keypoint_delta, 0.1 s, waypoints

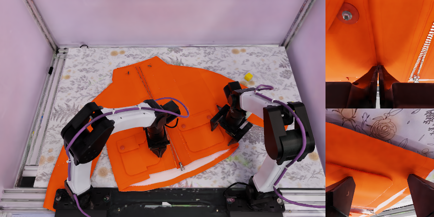R 224 949 422, -4 100 -1, 71 2 -70, 81. L -31 943 347, 2 100 -6, 98 0 21, 0. Camera 971, -1 86 50, 100 2 0

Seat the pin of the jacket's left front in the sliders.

R500513502512503497503498501 L501503507496502511496501511
